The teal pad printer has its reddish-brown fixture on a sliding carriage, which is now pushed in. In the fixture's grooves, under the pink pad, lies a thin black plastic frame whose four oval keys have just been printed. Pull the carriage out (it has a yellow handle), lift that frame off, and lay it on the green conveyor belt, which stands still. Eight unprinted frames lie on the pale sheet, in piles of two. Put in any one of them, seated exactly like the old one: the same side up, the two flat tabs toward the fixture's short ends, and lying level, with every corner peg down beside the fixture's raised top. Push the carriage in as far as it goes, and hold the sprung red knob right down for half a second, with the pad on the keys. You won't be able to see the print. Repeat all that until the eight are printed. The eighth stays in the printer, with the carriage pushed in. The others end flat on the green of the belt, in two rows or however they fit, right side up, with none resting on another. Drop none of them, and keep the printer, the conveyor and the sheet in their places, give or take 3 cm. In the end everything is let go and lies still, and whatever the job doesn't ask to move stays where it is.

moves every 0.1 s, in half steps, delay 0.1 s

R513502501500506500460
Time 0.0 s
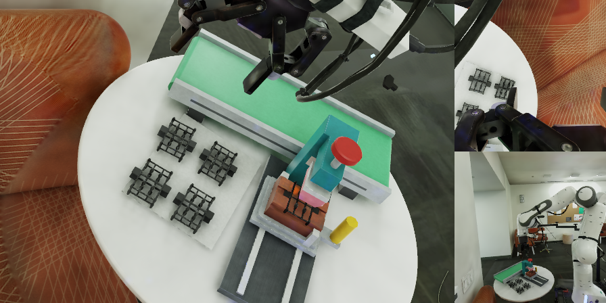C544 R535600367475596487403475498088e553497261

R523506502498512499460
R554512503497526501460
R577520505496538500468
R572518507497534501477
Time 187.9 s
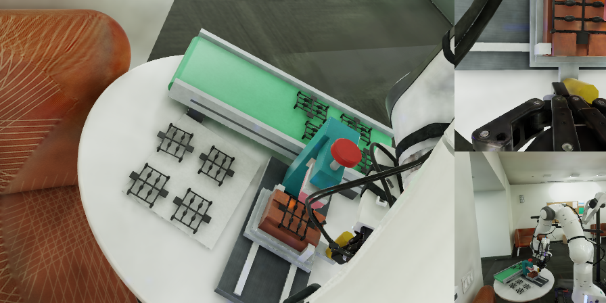C544 R614665368483597519533488594001e564514313

R503498530
R503498530
R503498526
R501494527
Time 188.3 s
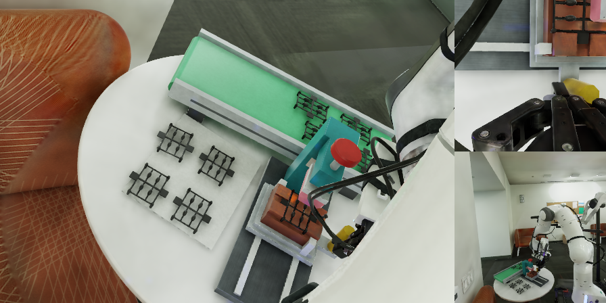C544 R615666371483597519533488594001e564515315

R501490527
R499490522
R498490519
R496490514
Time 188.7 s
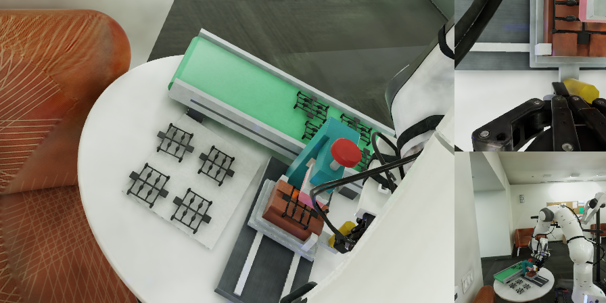C544 R616665373483597518533488594001e564516316

R495490511
R495490511
R495490511
R496492509
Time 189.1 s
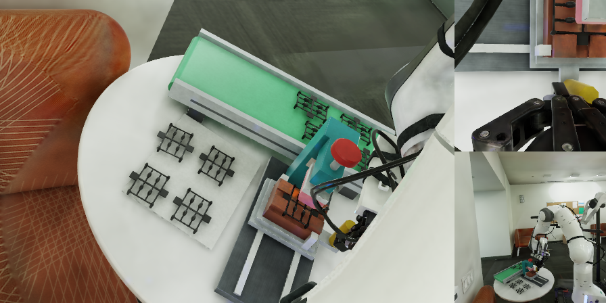C544 R616665374483597518533489594001e564516316

R498494504
R501496503
hold
hold
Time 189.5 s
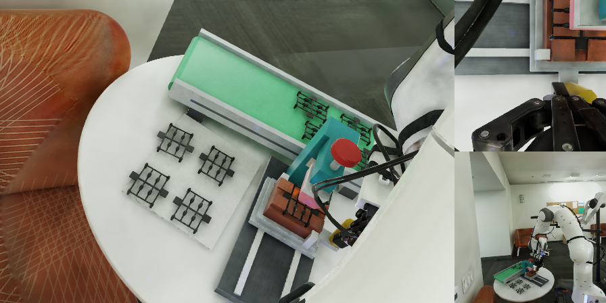C544 R615664375482597517534490594001e564516316

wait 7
R500496491
R496494480
R491484467
R486472454
R483442457
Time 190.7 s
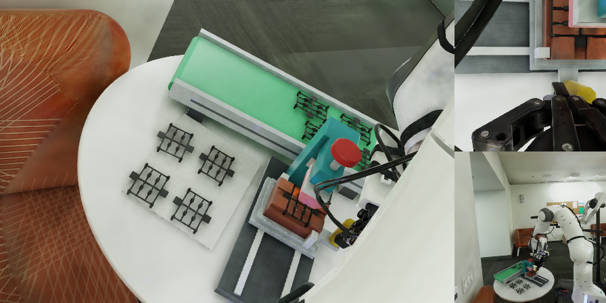C544 R616664374482597517534490593001e563515315

R477414460
R471380469
R464358474
R459346474502502505500
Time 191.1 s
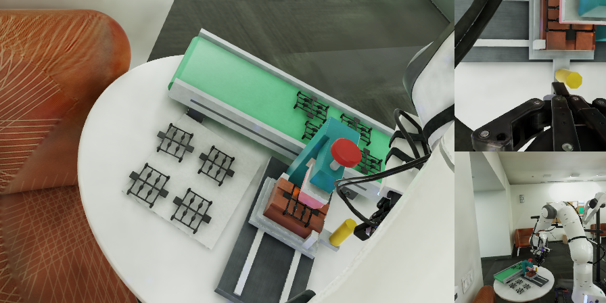C544 R618652373485598516533490594001e561509307

R457344473501502507500
R452360480503502508500
R447378486503500508500
R433416506501500507500
